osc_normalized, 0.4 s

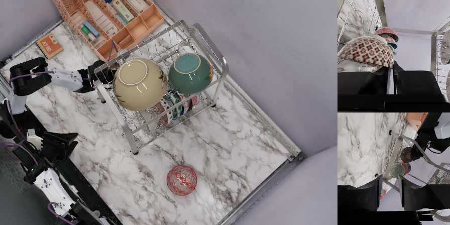R 123 38 170, 72 35 -60, 51 32 80, 38. L 471 34 141, 80 -58 -14, 16 -1 99, 9. Camera 222 -401 1592, 16 19 -97, 75 -66 0

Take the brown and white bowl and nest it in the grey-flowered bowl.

[0.000, 0.000, 0.000, 0.000, 0.000, 0.000, 0.10, -0.001, -0.003, 0.074, -0.009, -0.029, -0.050, 1.00]
